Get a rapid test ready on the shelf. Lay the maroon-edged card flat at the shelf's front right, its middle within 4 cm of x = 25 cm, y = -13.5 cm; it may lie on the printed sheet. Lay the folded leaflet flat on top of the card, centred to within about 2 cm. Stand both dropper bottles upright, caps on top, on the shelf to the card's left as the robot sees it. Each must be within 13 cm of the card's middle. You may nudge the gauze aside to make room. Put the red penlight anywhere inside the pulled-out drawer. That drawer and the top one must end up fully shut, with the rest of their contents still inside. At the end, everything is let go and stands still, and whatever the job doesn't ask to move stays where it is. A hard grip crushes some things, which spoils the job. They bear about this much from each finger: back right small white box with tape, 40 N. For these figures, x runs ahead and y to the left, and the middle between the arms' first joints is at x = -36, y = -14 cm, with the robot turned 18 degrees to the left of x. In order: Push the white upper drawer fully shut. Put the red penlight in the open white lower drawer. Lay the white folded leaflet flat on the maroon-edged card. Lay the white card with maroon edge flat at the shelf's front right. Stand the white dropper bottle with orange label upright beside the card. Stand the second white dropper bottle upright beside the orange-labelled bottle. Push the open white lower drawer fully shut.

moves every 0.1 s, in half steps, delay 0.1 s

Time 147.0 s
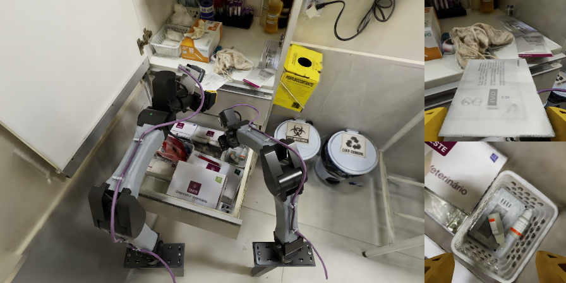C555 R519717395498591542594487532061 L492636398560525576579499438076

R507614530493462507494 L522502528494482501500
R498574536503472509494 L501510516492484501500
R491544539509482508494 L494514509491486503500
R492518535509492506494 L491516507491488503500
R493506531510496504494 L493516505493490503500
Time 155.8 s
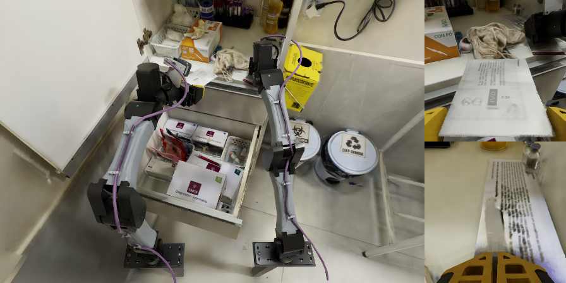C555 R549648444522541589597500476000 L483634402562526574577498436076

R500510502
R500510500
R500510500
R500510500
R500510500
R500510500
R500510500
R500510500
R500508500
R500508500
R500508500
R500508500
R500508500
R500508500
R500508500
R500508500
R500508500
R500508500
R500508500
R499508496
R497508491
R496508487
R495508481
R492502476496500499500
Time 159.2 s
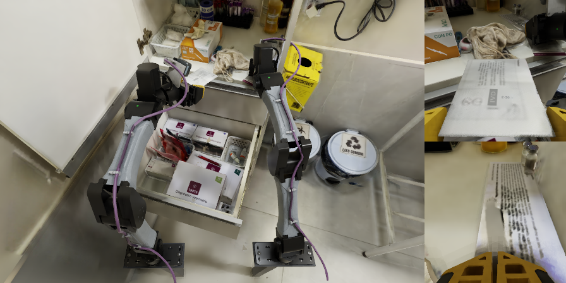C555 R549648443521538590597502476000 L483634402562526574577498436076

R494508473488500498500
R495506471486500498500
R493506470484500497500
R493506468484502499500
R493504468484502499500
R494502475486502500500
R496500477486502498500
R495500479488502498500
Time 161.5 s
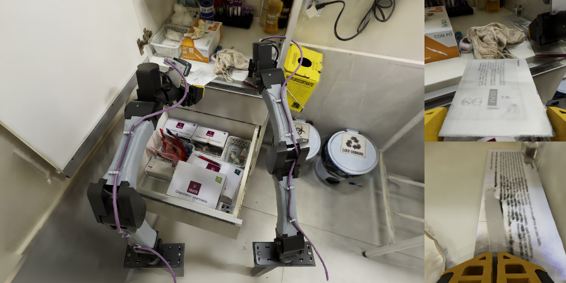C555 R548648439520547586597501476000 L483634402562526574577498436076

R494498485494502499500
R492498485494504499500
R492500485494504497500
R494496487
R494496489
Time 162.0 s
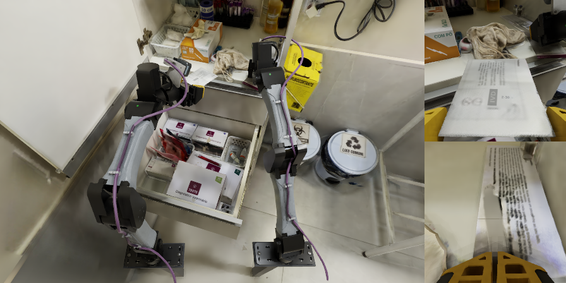C555 R548648438520549585597501476000 L483634402562526574577498436076

R493496491
R493496491
R495496493
R495496495
R494498497
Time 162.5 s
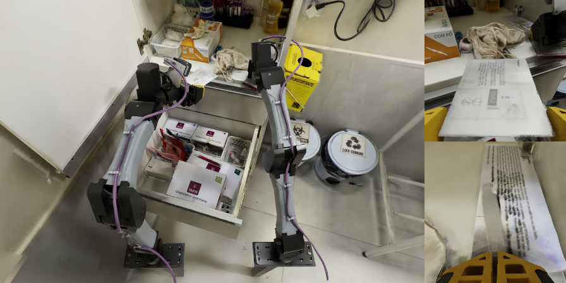C555 R548648437522550584597500475000 L483634402562526574577498436076

R494496499
R496496501
R496496501
R496498501
R495498503
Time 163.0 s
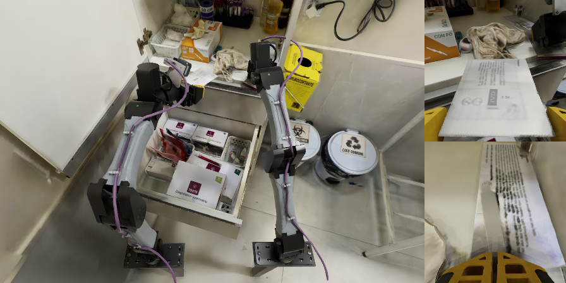C555 R548648436523550583597498474000 L483634402562526574577498436076

R495498503
R495498503
R496498501
R496498501
R496498501
R498498502
R496498501
R498498502
hold
R498498502
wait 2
R498498500
R497498495500500502500
R495498491
R494500489498498502500
R494500485
R493500483496498501500
R493500483
R492498485
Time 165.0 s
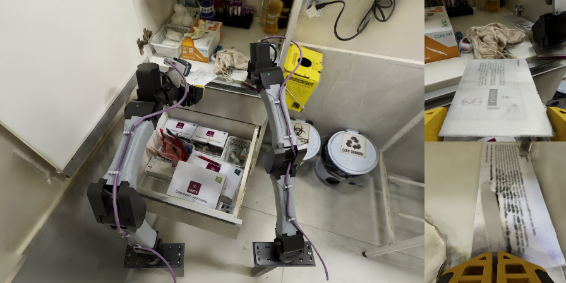C555 R547648436523550583596499474000 L483634402562526574577498436076

R494498485
R495500483494498501500
R493500483494498501500
R493500483494498501500
R494500485
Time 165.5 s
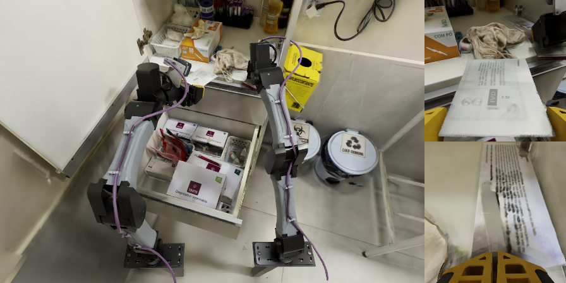C555 R547648435523550583596500474000 L483634402562526574577498436076

R498498488
R498498488
R500498490
R503498494
R503498496
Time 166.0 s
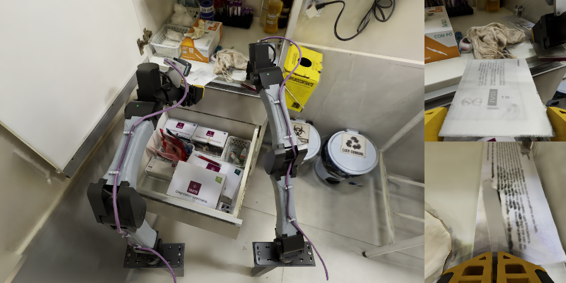C555 R546648435523551583597500474000 L483634402562526574577498436076

R503498496
R503498496
R503490496502500498500
R502484498504500499500
R505484505507500497500
R508482513509500497500
R511484520511500498500
R514488527511500498500
R515492531513502496500
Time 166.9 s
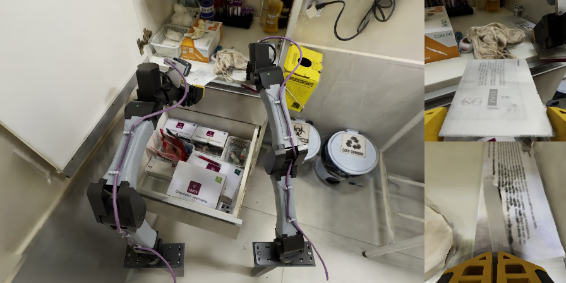C555 R546648433521553582597500475000 L483634402562526574577498436076

R517496533513502496500
R517500531511502496500
R519506534511502496500
R520504528509502495500
R518504525509502495500
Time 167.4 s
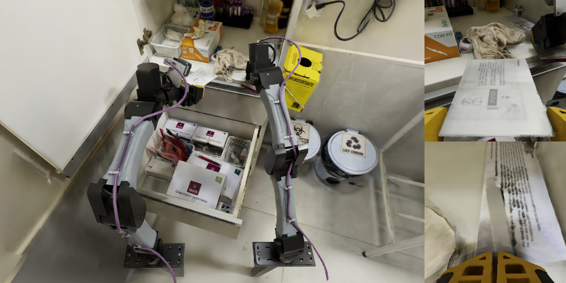C555 R545648434521552583597500476000 L483634402562526574577498436076

R516504523507502495500
R517502521505502495500
R517502517505502497500
R518500515503502496500
R518500515503504496500
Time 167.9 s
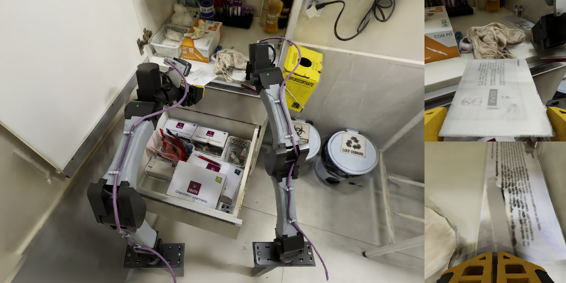C555 R545648434520551583597501476000 L483634402562526574577498436076

R516500513503504496500
R518498515505504497500
R516498515505504497500
R518498515505504497500
R517498517507504497500
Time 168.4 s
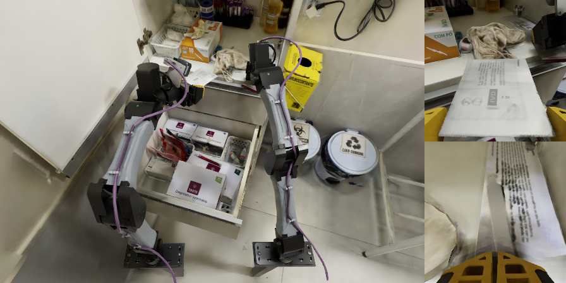C555 R545648434520553583597500476000 L483634402562526574577498436076

R517498521509506497500
R516498523509506495500
R516498523509506495500
R517498521509506497500
R515498521509504497500
R513498518507504497500
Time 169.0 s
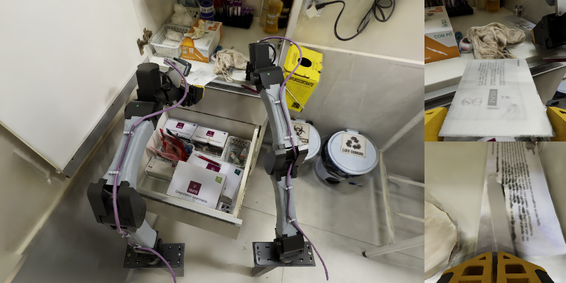C555 R545648433520553582597500477000 L483634402562526574577498436076

R511498510
R511498506
R509498506
R509498506
R509498506
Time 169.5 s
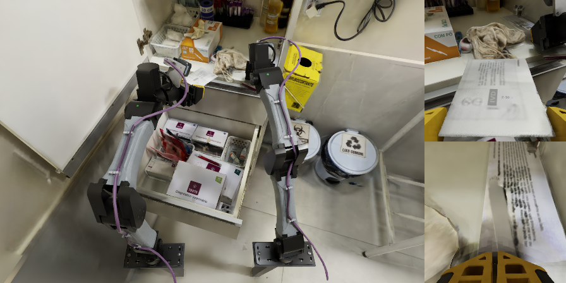C555 R545648435520552583597501477000 L483634402562526574577498436076

R509498506
R509498506
R508498503
R506498499
R505498497
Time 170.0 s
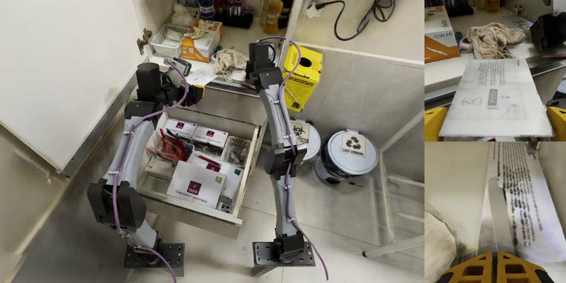C555 R546648436521550584597500476000 L483634402562526574577498436076

R505498497
R505498497
R503498496
R503498496
R503498496
